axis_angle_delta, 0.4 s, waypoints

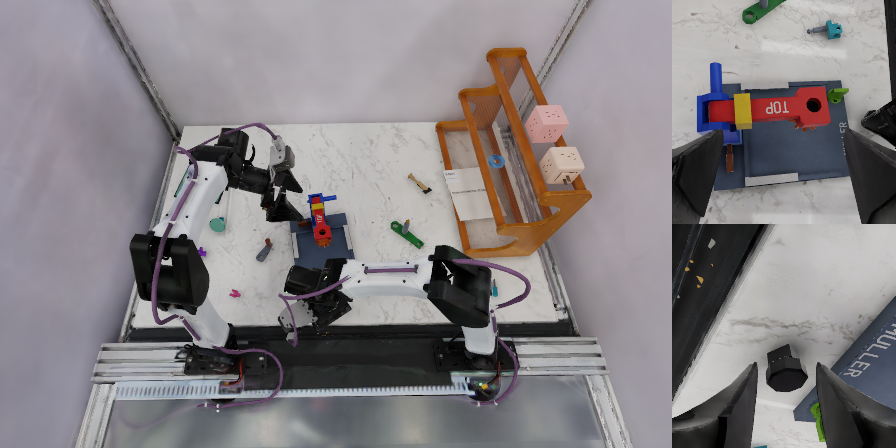R 130 43 27, 5 15 -99, 82 55 13, 40. L 319 120 221, -1 -91 -41, -99 -6 15, 86. Camera -167 28 953, 50 0 -87, -1 -100 -1

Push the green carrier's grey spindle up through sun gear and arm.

right position: 0.0 -0.7 2.3; rotation: 0.66 -0.06 -0.75 1.8; gripper: 4.2
left position: 0.0 0.0 0.0; gripper: 8.6
